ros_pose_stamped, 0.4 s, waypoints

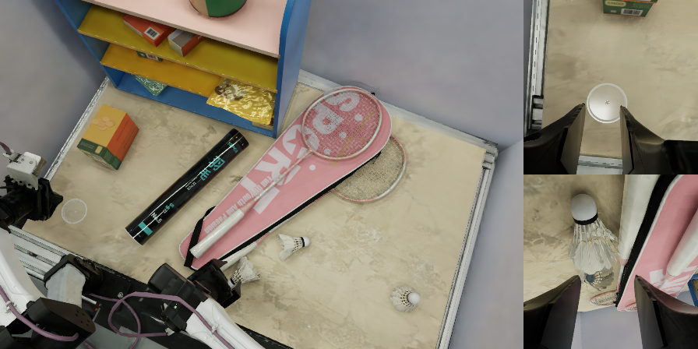R 148 -17 94, 28 -4 -96, 51 85 11, 50. L 157 448 135, 70 6 -71, 10 -99 1, 32. Camera 135 -106 1047, 27 11 -95, 39 -92 0
right_pose: {position: {x: 0.1476, y: -0.0170, z: 0.0945}, orientation: {x: 0.271, y: 0.952, z: 0.019, w: 0.142}}
right_gripper: {position: 0.0497}
left_pose: {position: {x: 0.1568, y: 0.4476, z: 0.1352}, orientation: {x: -0.923, y: -0.048, z: -0.381, w: 0.015}}
left_gripper: {position: 0.0317}

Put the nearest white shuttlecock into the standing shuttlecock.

right_pose: {position: {x: 0.1360, y: -0.0276, z: 0.0841}, orientation: {x: 0.230, y: 0.965, z: -0.032, w: 0.121}}
right_gripper: {position: 0.0421}
left_pose: {position: {x: 0.1563, y: 0.4479, z: 0.1349}, orientation: {x: -0.925, y: -0.047, z: -0.377, w: 0.015}}
left_gripper: {position: 0.0321}
